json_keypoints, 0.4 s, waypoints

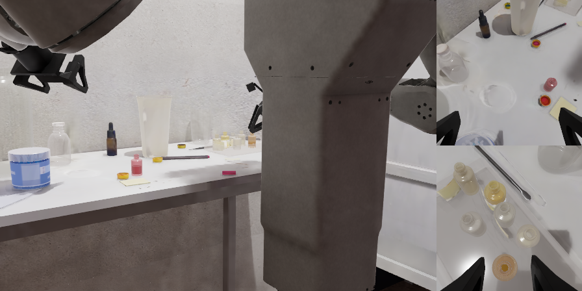R 479 -205 62, 38 55 -75, 82 -57 0, 41. L 360 380 202, 49 -62 -62, -79 -62 0, 89. Camera -575 623 245, 82 -55 -18, -55 -83 0
{"right": {"points": [433.4, -270.8, 151.6, 453.8, -187.9, 62.0, 503.8, -222.2, 62.1]}, "left": {"points": [301.6, 454.2, 276.4, 317.3, 346.2, 202.5, 402.9, 413.7, 202.5]}}

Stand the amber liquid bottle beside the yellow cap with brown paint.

{"right": {"points": [431.5, -270.2, 145.9, 451.0, -186.7, 56.6, 501.6, -221.5, 56.2]}, "left": {"points": [301.7, 454.1, 276.6, 317.4, 346.1, 202.7, 403.1, 413.5, 202.7]}}
